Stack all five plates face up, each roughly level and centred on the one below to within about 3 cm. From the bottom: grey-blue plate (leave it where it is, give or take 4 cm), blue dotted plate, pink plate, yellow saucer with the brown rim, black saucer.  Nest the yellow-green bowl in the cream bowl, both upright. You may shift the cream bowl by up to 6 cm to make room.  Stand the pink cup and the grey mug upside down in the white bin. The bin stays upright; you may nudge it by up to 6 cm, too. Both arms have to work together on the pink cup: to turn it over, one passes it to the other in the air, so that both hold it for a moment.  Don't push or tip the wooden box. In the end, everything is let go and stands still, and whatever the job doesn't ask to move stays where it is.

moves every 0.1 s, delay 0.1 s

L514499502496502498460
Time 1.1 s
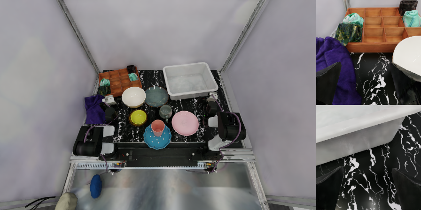C559 R590724394512527596599508485085 L420708385472505596596499528084

L528499503492504496460
L545494492485507493460
L555484484483508490483
L555482468479507489488
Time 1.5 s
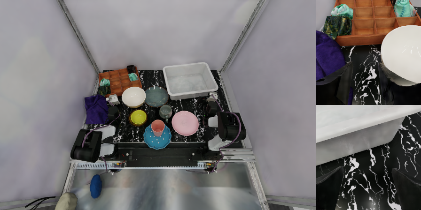C559 R590724394512527596599508485085 L429709384480515597598498521037

L552492455474506490500
L548506446468506491500
L545511442465505493500
L543508441466504493500
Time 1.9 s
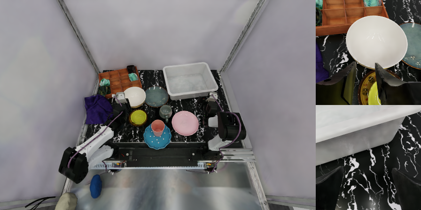C559 R590724394512527596599508485085 L450701374496533594599489508030

L542503440468504493500
L542500441470504493500
L541498441471503493500
L541495444472503493500
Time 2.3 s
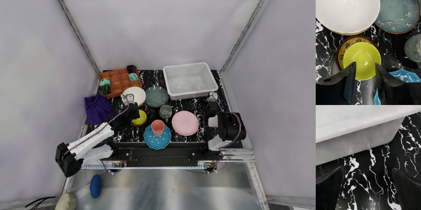C559 R590724394512527596599508485085 L467700358510558581598482500030

L542492445474504492500
L536492452477503492500
L532493458480503492500
L521494469485501494500
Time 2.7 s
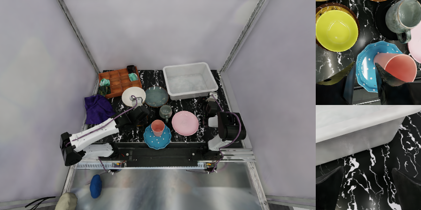C559 R590724394512527596599508485085 L481699343519574564597476498030

L516493478489501495500
L509492486493500497500
L506491492496500497500
L504491496
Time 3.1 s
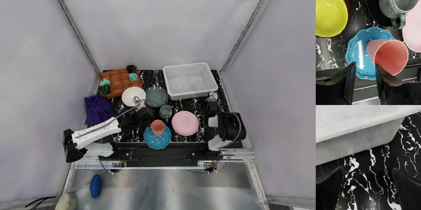C559 R590724394512527596599508485085 L485699337522580556596473500030

L503491497
L503491498
L503491498
L503492499
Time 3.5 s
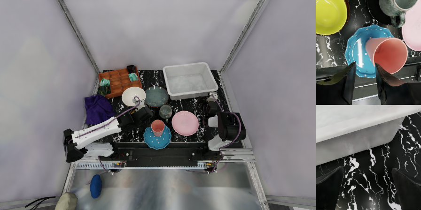C559 R590724394512527596599508485085 L486699337523581555596472501030

L502495499
L501498499
hold
hold
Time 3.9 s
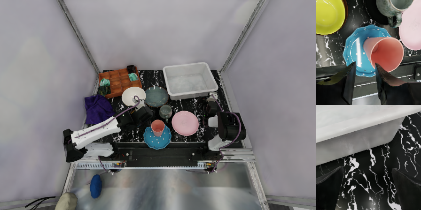C559 R590724394512527596599508485085 L486697336524580555596471501030

hold
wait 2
L503504501499500502500
L505507502499500503500
L511517504497500507500
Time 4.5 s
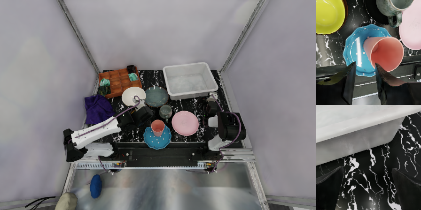C559 R590724394512527596599508485085 L487697336523581554596472501030

L514524505495500510500
L514527506495500510500
L512526505495500510500
L507522503497500508500
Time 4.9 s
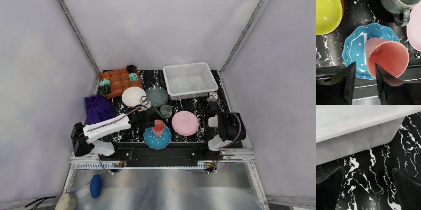C559 R590724394512527596599508485085 L490705338514586549598483502030

L507519503497500506500
L504517502498500505500
L503515502498500505500
L503509502499500502470
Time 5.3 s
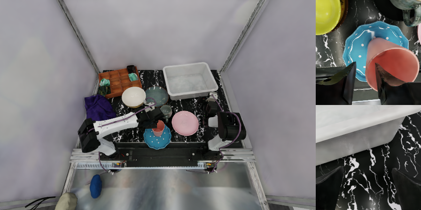C559 R590724394512527596599508485085 L492712338507589545600491502030

L503504502500500501470
L502500502501500500481
L500501501501500500495
L500500501501500500495
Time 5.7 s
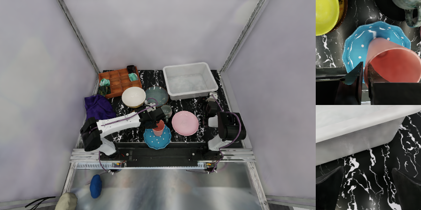C559 R590724394512527596599508485085 L492714338506589544600493502005

hold
L498494500502500497496
L497487499503500495496
R498496495500499503500 L492473503505500489496
R496492490499498505500 L488459506506500483496
R491479476498495513500 L483451522505499476496
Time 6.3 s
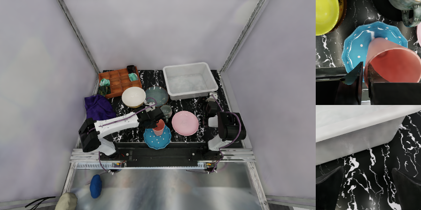C559 R590724393512527595599508486085 L492710338510588546599488501005

R487467464498493520500 L479451537503499473496
R482459451497490528500 L479455550502500471496
R476463443493486533500 L485458552501504471496
R468475438487483537500 L493454551502508468496
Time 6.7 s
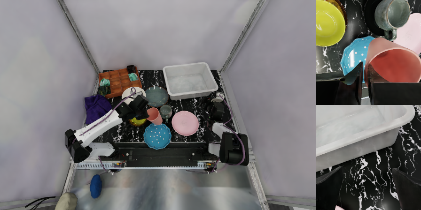C559 R589707385504521598597523491085 L484694350528581552592462510005

R462482437483481539500 L499445551504510465496
R453480443483479541500 L503436553507511462496
R448475448485479541500 L504433554508511462496
R440474456487479541500 L505440547508511462496
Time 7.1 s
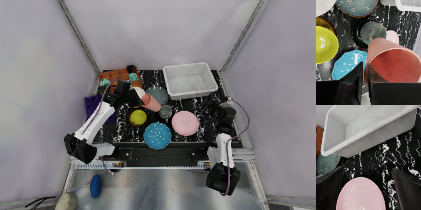C559 R583696368485524596586552501085 L478683367548571552577438514005

R436474462488479541500 L506444540508511462496
R431474471489481541500 L512458525508510461496
R428471478491482540500 L516467515508509460496
R423472488492483540500 L523487499508507460496
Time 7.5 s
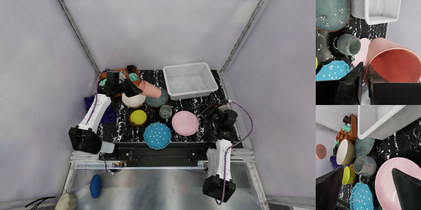C559 R566689358459522589561579509085 L477673381568550553554416511005

R426475497493487539500 L526505485507506460496
R431478507493492538500 L528512473509504461496
R436475514494496537500 L530508468513503461496
R448471518497501533500 L532501467516503464496
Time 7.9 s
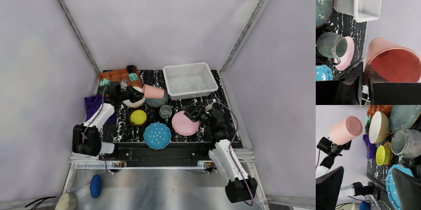C559 R539686353433513573529595508085 L482685379579531553526405517005

R457466518501503531500 L529502465516503466496
R473463515505505525500 L522500470514502471496
R483464512507505521500 L515499477512500476496
R495469508507504515500 L507490484511499482496
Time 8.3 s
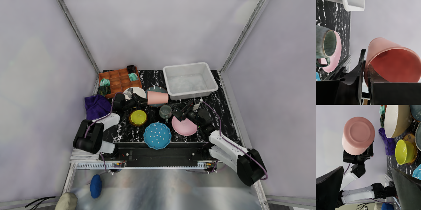C559 R523686356429506570508600499085 L491692371585511551505401513005

R500474504507504511500 L500477492513498486496
R502482502505503507500 L496470498513497490496
R501489501503502505500 L495478497511498493496
R500492500503501503500 L495488497507498496495
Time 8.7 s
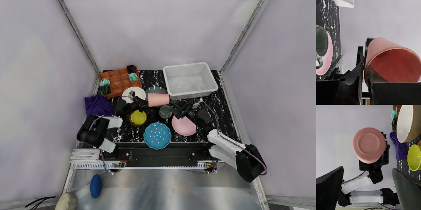C559 R523680358431497573499600503085 L493690369586499552494400508005

R500494499502501502500 L496492496505499497495
R500496499 L496495497504499498495
L497496498503499499496
L498497499
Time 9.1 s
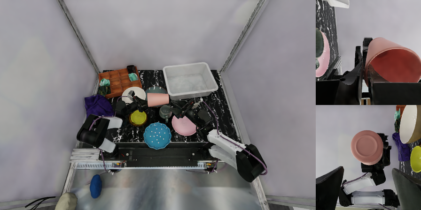C559 R523679358432494573497600505085 L492688368585494552491400504005

L498498500
hold
hold
hold
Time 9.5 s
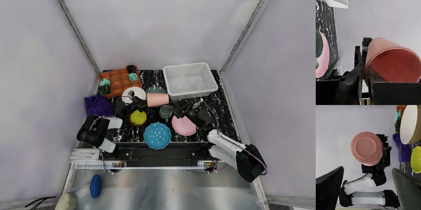C559 R523679358432494573496600505085 L492688368585493552491400503005

hold
hold
hold
hold
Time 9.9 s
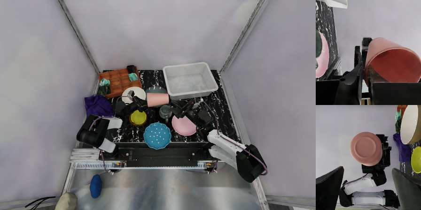C559 R523679358432493573496600506085 L492687368585493552490400502005

hold
L501502500
L501502500
R496498504 L501502500
R492495508498499499500 L500502501
R484490517497498498500
R477481524497498498500
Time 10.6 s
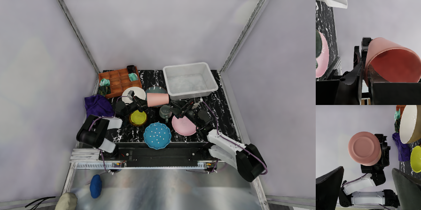C559 R522679358432495573497600504085 L492687368585493552491400502005

R474481527497498498500
R474489525497497498500
R478496523497498498500
R479500524497499498500
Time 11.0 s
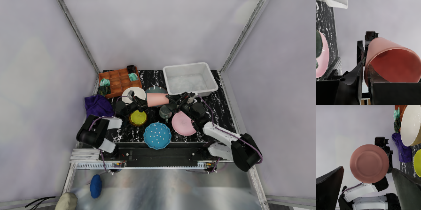C559 R514677366430500571500600500085 L492687368585493552491400503005

R483498518
R486494514
R492491509501499501460
R495490507502500501460
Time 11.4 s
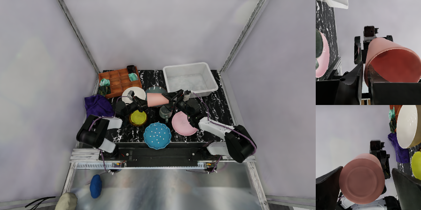C559 R510679371429504571502600496080 L492688368585494553491400503005

R497492505501500500460 L500498499
R497495505501500500460 L500497499
R497495504501500500460 L500497499
R497495504501500500460 L500497499
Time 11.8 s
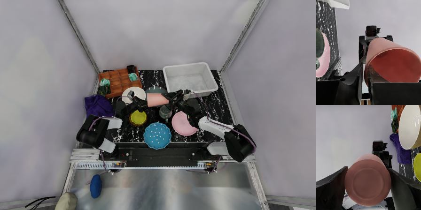C559 R509678371429503571501600497068 L492688368585495553491400504005

R498495504 L501497499
R499496503 L501497499
R499497502 L501498499
R500498501
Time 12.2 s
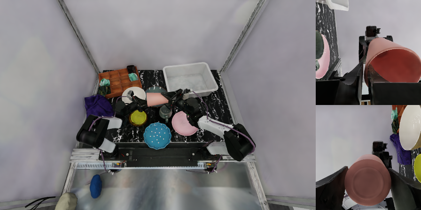C559 R509678372429503570502600498068 L491688369584494554491400503005

R500498501
L502500498
L502500499
L501500498
L501500499
L502500498
L501500499
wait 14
L501500499500501500525
L501500499500501500525
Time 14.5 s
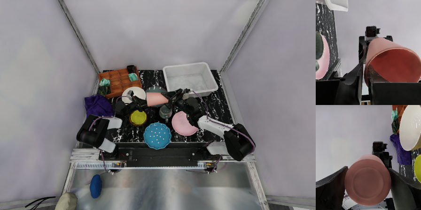C559 R509677372429503570502600498068 L491687369584493554491400502006

L501500499500500500522
L498502505498497500500
L497503509497495500500
L497503509497495500500
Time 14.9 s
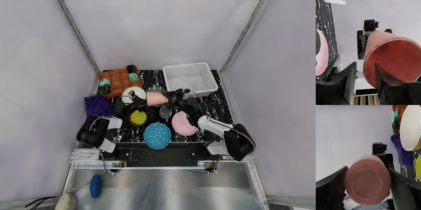C559 R509677372430503571500600496068 L493687366587492549490400501029

L497503508497495500500
L489504506498493500500
L481504504498491500500
R514497506502502496490 L475506501498489504500
R530495514503505493490 L470509498498488508500
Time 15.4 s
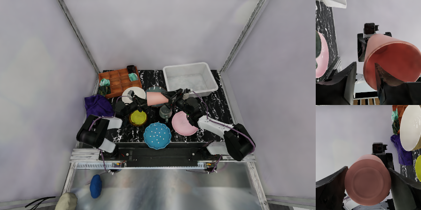C559 R509677372430503571501600497068 L491687368585492553490400501029

R540487531504507483490 L489512501498491518500
R545479544506507475490 L509518506498496526500
R542478551505505467490 L528524512496499534500
R539486549503503462490 L536526515495501538500
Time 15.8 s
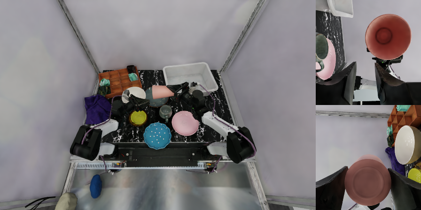C559 R520669384437506578513599504068 L489685369581501559502400498029

R537503547498502459490 L536532514494501541500
R538514546495503457490 L533538514493500543500
R538518545494503457490 L530544514492499545500
R539517545495504458490 L528543512492500546500
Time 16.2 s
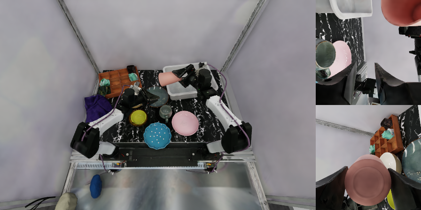C559 R530658402446519582546588509068 L503684374578526556534406497029

R536524544497505458490 L524542507494500545500
R534532543497506458490 L520541503495501545500
R527546542498507458490 L514546494495501545500
R523553542499508458490 L510548488495501545500
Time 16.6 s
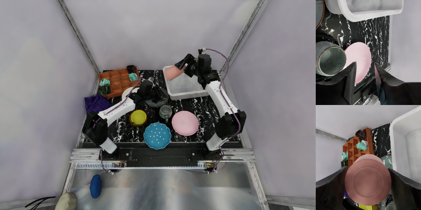C559 R537659418459534584574566509068 L517691378565555553566425499029

R516561541500508458490 L503547484496501542500
R509563540502507458490 L498544482496501538500
R504563536502506461490 L492535486497500530500
R505561534502506464490 L488526490498499524500
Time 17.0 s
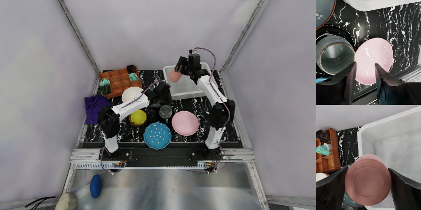C559 R540678430479548585594534505068 L524701374544575549587451497029

R509559525499505472490 L486516495499498516500
R512557517497504480490 L487509497500499511500
R513545508496504487490 L489506498500499507500
R511535503496503491490 L492504499500500505500
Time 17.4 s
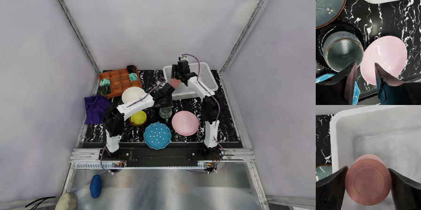C559 R539699437493555583600508503068 L523705373533581548593463498029

R509524500497503494490 L494504499500500504500
R507518498497502496490 L494503499500500504500
R507514497498502497490 L495503499500500503500
R506512497498502497490 L497502499
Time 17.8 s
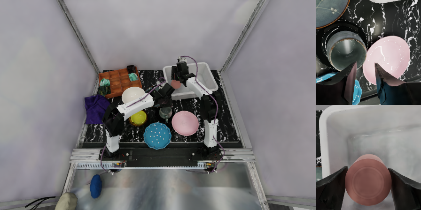C559 R540703438496557582600504502068 L522706373531582548594465499029

R506512497498502497490 L499502499
R506512496498502497490
R505512496498502498490
R504510497
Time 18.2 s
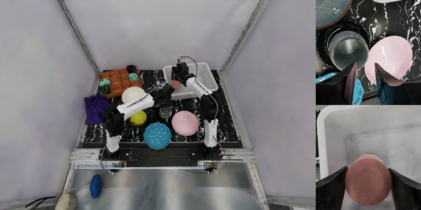C559 R541704438497557582600503501068 L521706373530582548594467499029

R502504499
hold
hold
hold
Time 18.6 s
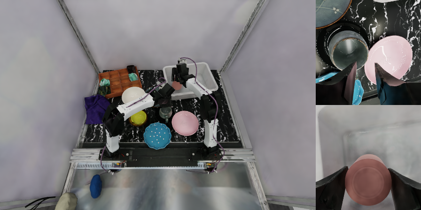C559 R542706437499558582600502500068 L521706373530582548594467498029

hold
L502505501
L504509502499500501500
L510520504498501503500
L516529507497501504500
L518531508497501504500
L518529508498501503500
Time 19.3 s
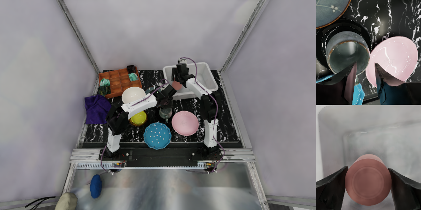C559 R542706437499558582600502500068 L523713373527585545596471499029

L514522506499501502500
L514517506500501501500
L512513505500501500500
L511511505500501500500
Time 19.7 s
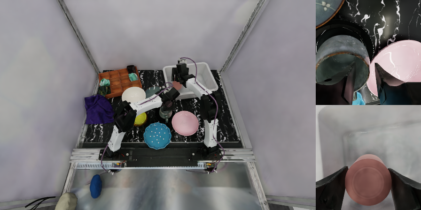C559 R542706437499558582600502500068 L526723374523588541597476499029

L508505505501500499471
L506500505501500499471
L505496504502500498481
L504494504502500498494
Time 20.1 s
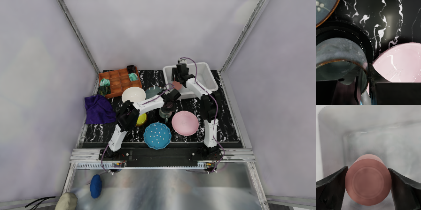C559 R542706437499558582600502500068 L528727374522589540597477498007

L504494504502500498494
L504494504502500498494
L504494504
L504494504
L504494504
L504494504
L503495503
L502496502
